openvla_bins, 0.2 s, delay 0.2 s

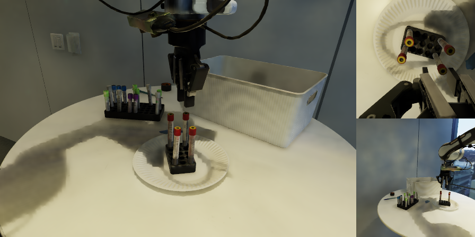R 16 -43 527, -1 90 44, -42 -40 81, 30. Camera 346, 3 -90 -44

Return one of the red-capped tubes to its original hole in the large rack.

128 133 130 128 128 128 89
